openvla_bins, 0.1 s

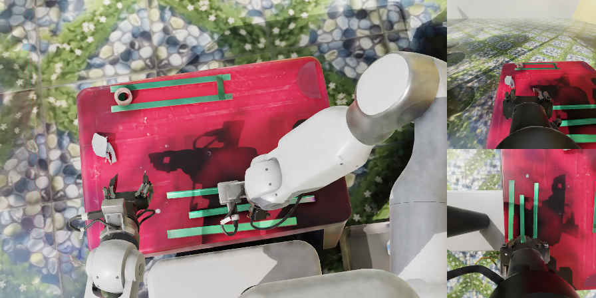R 67 133 1345, -6 25 97, -15 -96 24, 13. L -208 59 1294, -4 -53 85, 100 -9 -1, 60. Camera 1357, 0 -23 -97

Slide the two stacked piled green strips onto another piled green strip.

128 128 128 127 128 128 78 124 117 132 125 126 126 175
